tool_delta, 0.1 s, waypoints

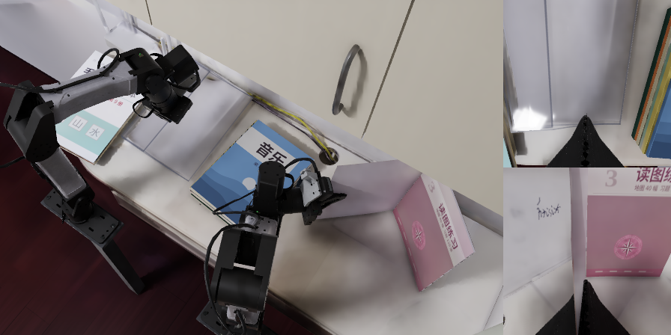R 202 1117 489, 98 14 15, 16 0 -99, 1. L -185 1129 709, 13 98 17, 84 -2 -54, 0. Camera 1266, 0 89 45, 100 0 0

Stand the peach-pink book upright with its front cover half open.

R488492501499500501499 L499500500500500500500
